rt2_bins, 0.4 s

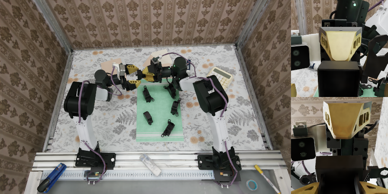R 400 59 179, -16 99 6, -4 5 -100, 31. L 393 97 179, 18 -98 8, -98 -18 3, 77. Camera -146 -2 943, 47 6 -88, 3 -100 -5

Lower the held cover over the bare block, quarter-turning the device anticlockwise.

0 123 129 127 113 135 121 255 131 165 130 128 131 140 46
